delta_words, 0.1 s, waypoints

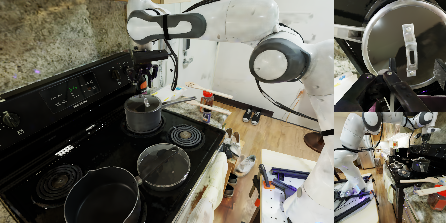R -106 385 757, -1 100 -1, -89 -1 -45, 52. Camera 652, 0 57 82, 100 0 0

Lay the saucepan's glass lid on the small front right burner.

R left 8 down 31 away 6 ccw 6 close 1
